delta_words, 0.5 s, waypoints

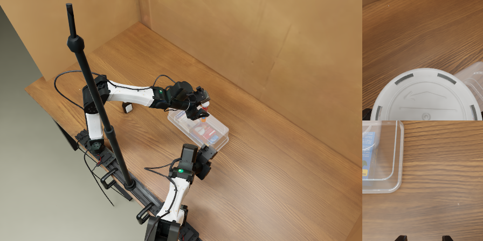R 105 1172 532, 52 68 52, 71 -1 -71, 23. L 100 1107 760, 79 59 19, 24 0 -97, 63. Camera 1302, 0 85 53, 100 0 0

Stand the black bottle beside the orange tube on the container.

R right 0 tipaway 0 open 1 L left 63 up 39 near 4 ccw 2 open 8
